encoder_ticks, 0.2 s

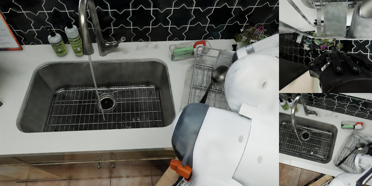R joints -58 21 -21 -101 141 163 -139, 778 171 422, 88 35 -33, -38 93 -2, 8. Camera 2 143 993, 40 36 -84, 67 -75 0
1392,2289,1808,898,3652,3901,462,8

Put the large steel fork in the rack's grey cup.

1393,2299,1804,904,3652,3895,464,0
